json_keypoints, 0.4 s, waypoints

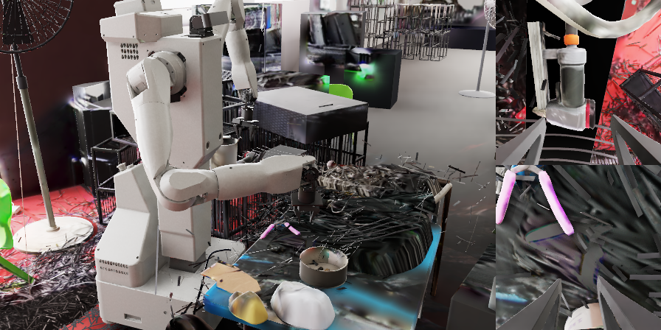R 533 -125 613, -9 24 -97, 93 36 0, 37. L 50 567 659, -3 -16 -99, -99 17 1, 66. Camera 889 -1653 1381, -33 88 -34, 94 35 0
{"right": {"points": [543.7, -153.6, 729.0, 506.4, -135.2, 612.8, 560.1, -114.7, 613.0]}, "left": {"points": [54.2, 586.1, 777.3, 7.8, 574.6, 659.2, 92.4, 560.0, 658.6]}}

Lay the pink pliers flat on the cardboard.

{"right": {"points": [485.6, -69.4, 721.2, 441.6, -65.8, 605.9, 484.0, -26.0, 605.6]}, "left": {"points": [54.1, 586.2, 777.2, 7.9, 574.7, 659.0, 92.3, 560.2, 658.4]}}
